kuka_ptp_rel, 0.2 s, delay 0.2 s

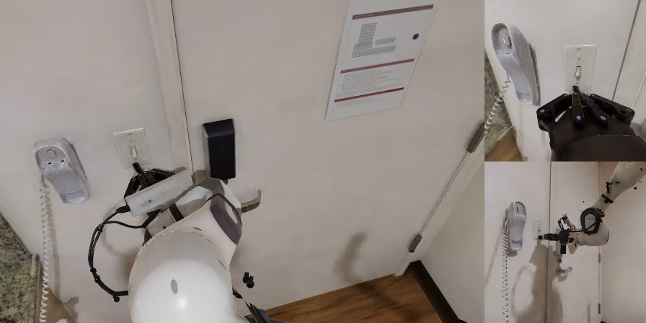R joints 3 28 -5 -108 156 131 18, 812 40 260, 96 29 0, 29 -96 -2, 0. Camera 144 -2 950, 65 -21 -73, -30 -95 0

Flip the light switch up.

PTP_REL {A1 -0.18, A2 -1.20, A3 0.29, A4 0.14, A5 -0.48, A6 1.19, A7 0.60}
GRIP(0.7)
